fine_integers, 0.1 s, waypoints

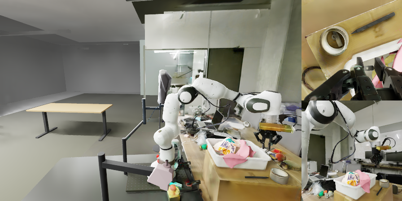R 586 -174 458, 5 2 -100, -90 44 -4, 20. Camera -115 -976 913, -1 98 -20, 100 1 0
58618,-17416,45794,-16335,26173,-210,2033

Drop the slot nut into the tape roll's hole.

63909,-20423,41178,-16207,26302,-352,43
